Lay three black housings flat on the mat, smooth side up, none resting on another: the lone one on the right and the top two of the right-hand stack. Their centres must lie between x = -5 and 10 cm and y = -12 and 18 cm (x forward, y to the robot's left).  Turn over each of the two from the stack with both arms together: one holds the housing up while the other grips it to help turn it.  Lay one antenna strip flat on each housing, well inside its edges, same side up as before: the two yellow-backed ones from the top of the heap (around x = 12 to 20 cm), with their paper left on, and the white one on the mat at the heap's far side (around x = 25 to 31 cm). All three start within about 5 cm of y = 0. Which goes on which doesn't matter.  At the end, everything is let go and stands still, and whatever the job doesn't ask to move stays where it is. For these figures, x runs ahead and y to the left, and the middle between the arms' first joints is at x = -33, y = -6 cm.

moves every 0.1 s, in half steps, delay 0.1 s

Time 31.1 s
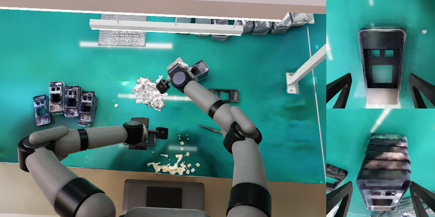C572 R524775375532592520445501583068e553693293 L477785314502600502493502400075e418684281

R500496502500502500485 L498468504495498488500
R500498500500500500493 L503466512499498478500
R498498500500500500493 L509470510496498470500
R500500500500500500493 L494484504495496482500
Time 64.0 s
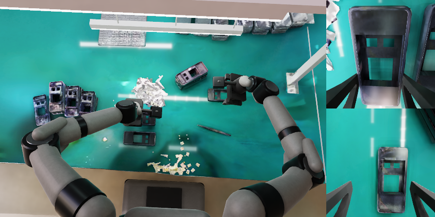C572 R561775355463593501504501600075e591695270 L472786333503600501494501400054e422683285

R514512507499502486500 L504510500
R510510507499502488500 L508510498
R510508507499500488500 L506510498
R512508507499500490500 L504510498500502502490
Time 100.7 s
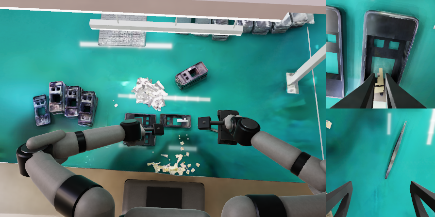C572 R554764314491600500505500600075e602671252 L473788314500600500509500400018e416690279

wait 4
L500496498
L500490500
L501478512498504500500
L505468524498508500500
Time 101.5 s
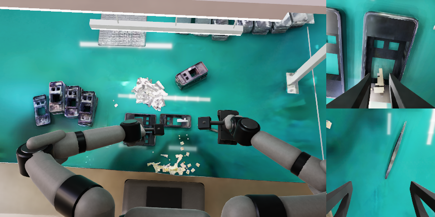C572 R554764314491600500505500600075e602671252 L473787314500600500508500400024e417689280

L511470553502514500500
L516482569502520500500
L515488565500520500500
L517490565500520500500
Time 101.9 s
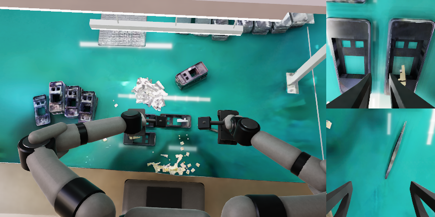C572 R554764314491600500505500600075e602671252 L475783324501600500497500400024e420684283

L522494567500522500500
L522494569500524500500
L517492547500516500500
L517492551502514500500
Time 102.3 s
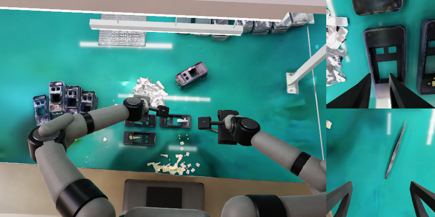C572 R554764314491600500505500600075e602671252 L478783337501600500482500402024e426683288

L517496561500520500500
L520492573500522500500
L517492549500514500500
L518496543500514500500
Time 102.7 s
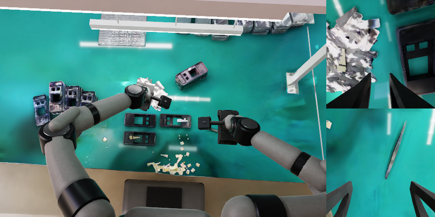C572 R554764314491600500505500600075e602671252 L481782349501600501470501405024e432684291

L518502543498516500500
L520500545500514500500
L520502531500512498500
L513504513498508498500
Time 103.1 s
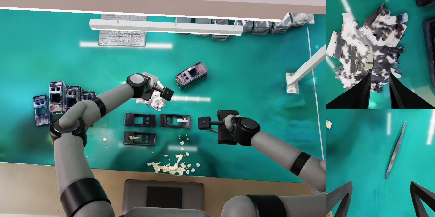C572 R554764314491600500505500600075e602671252 L484781358500600502460502408024e438685294

L510510505
L512514505498502500500
L516516503498504500500
L514514499
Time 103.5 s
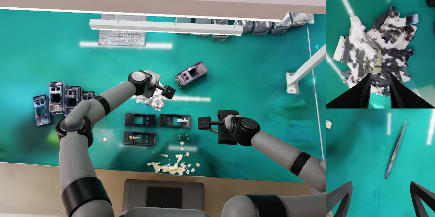C572 R554764314491600500505500600075e602671252 L486783361501600502457502410024e441687295

L510510501498502500500
L506506500
L508506498
L508508494
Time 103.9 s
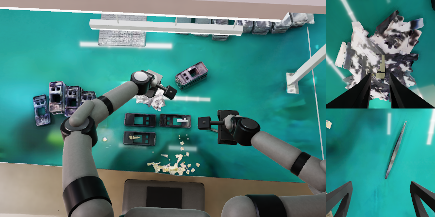C572 R554764314491600500505500600075e602671252 L487785361500600502456502410024e443688296

L508510494
L506510496
L504506498
hold
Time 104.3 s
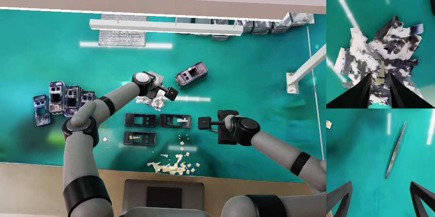C572 R554764314491600500505500600075e602671252 L488786361500600501455501411024e444689296

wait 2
L502504500
L502508498
L500514496
L500514496
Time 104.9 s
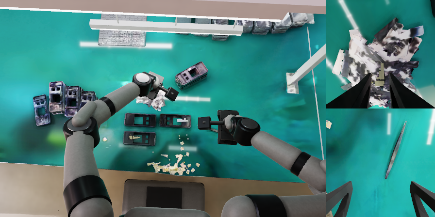C572 R554764314491600500505500600075e602671252 L488787360500600501455501410024e445690296

L500512498
L502506500
L502506502
L502510502
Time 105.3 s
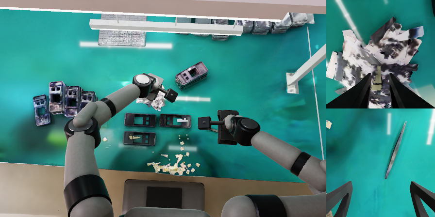C572 R554764314491600500505500600075e602671252 L488789360500600500456500410024e445691296

L502510502
L504508500
L504504502
L504504500
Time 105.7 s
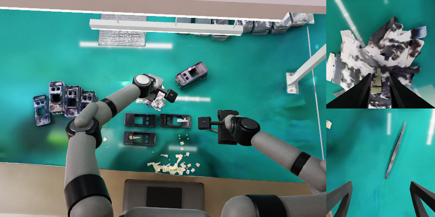C572 R554764314491600500505500600075e602671252 L488790360499600500456500410024e446692296

L504504500
L504502500502500498495
L504502500502500498495
L502504500500500498492
L500504500500500498492
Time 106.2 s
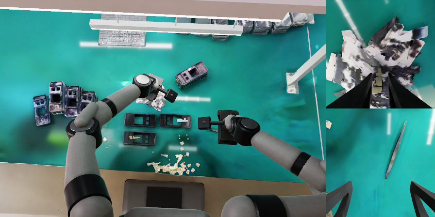C572 R554764314491600500505500600075e602671252 L488790360500600500456500410019e446692296

L502504498500500498492
L500504498500500500494
L498502498500498500495
hold
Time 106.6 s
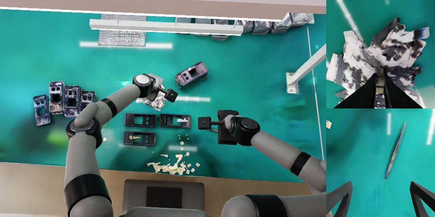C572 R554764314491600500505500600075e602671252 L488790360500600501456501410010e446692296

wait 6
L500500500
L500498500
L500490502
L500484502
L498472502
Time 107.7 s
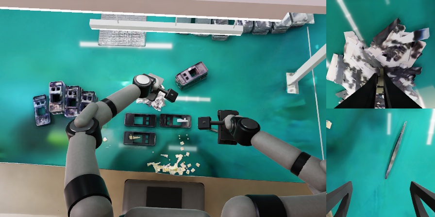C572 R554764314491600500505500600075e602671252 L489790360501600501456501410009e445692296

L490464505
L484456501
L482452493
L473460473498492502500
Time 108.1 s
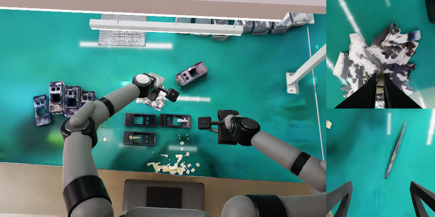C572 R554764314491600500505500600075e602671252 L489785359502600501456502410009e442689295

L464466464498486504500
L456480456500474504500
L458486454502466502500
L457492450500464502500
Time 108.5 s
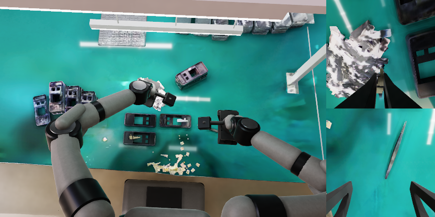C572 R554764314491600500505500600075e602671252 L485781349501600500468500405009e434684292

L457494450500462502500
L461496452500464502500
L465498452498468500500
L474500465498476500500
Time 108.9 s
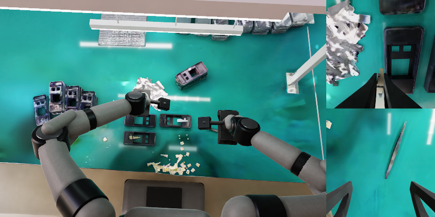C572 R554764314491600500505500600075e602671252 L478781339500600501492501400009e427683288

L477502477500482502500
L483502483502484500500
L485506479500486500500
L487504489498490500500
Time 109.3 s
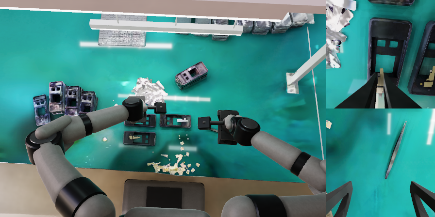C572 R554764314491600500505500600075e602671252 L475782334500600501505501400009e423685286

L492504496
L494504502
L494508500
L496506502500496502500
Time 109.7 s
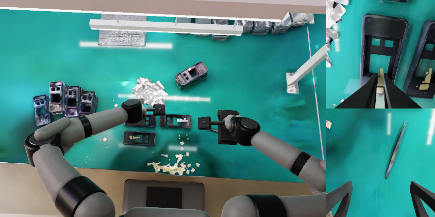C572 R554764314491600500505500600075e602671252 L474784332501600500508500400009e422687285

L494504504
L498504504
L502504504
L502502506
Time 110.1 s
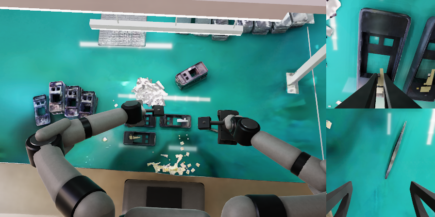C572 R554764314491600500505500600075e602671252 L473786331500600500509500400009e423688285

L502498506
L502496506
L504494506
L504494506
L502494508
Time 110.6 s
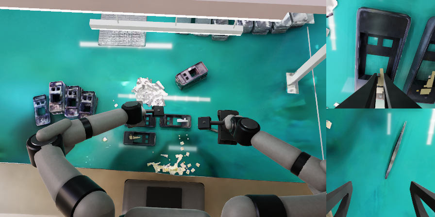C572 R554764314491600500505500600075e602671252 L473787331500600500509500400009e423689285

L500496506
L500496502
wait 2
L500500502
L500502504
L500504504
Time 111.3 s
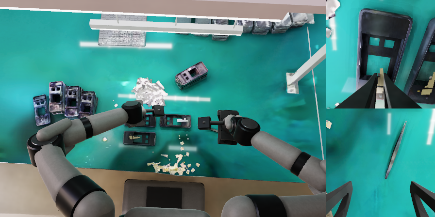C572 R554764314491600500505500600075e602671252 L473787332500600500510500400009e423689285

L500508502
L500506502
L500504502
L500504500500502500513
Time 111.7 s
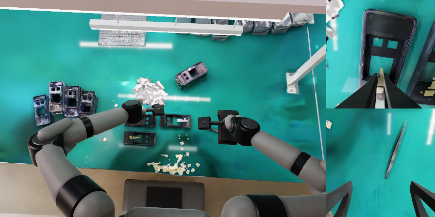C572 R554764314491600500505500600075e602671252 L473787333500600500510500400009e423689285

L498502500500502500513
L498502500500500500509
hold
hold
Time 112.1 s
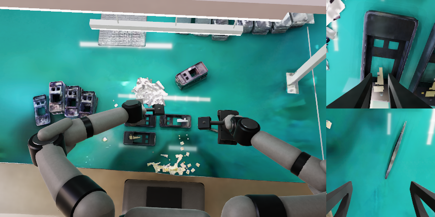C572 R554764314491600500505500600075e602671252 L474787333500600501509501400021e423689285

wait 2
L498496500
L498492500
L498472498500502500500
L494456492
L485430487500508500538
L475418475498510500538
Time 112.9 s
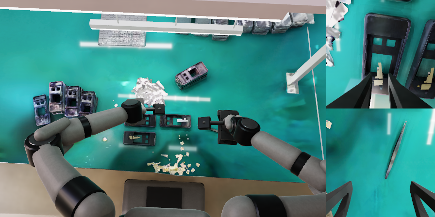C572 R554764314491600500505500600075e602671252 L474782332501600501507501400028e421685284

L466412470500512502524
L466410470502516502506
L475434473500512500500
L479454487500506500500
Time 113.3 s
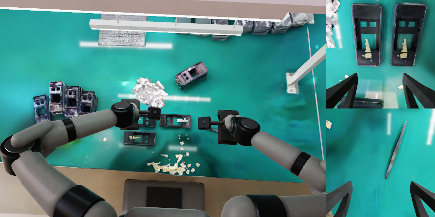C572 R554764314491600500505500600075e602671252 L469764325501600501495501400059e415670278

L490478493
L494492492
L498498494
L498498494
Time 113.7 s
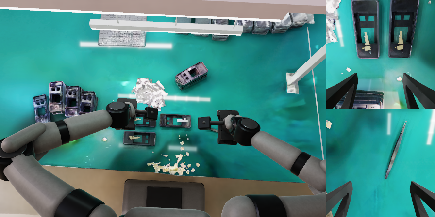C572 R554764314491600500505500600075e602671252 L468762325501600501495501400059e413667276

L498498496
L498498496
L500498496
hold
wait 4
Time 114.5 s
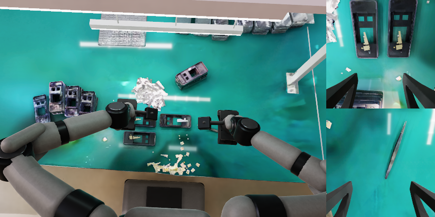C572 R554764314491600500505500600075e602671252 L468762324501600501494501400059e413666276

hold
hold
hold
hold
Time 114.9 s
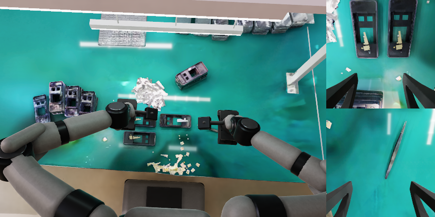C572 R554764314491600500505500600075e602671252 L468762324501600501494501400059e413666276

hold
hold
hold
hold
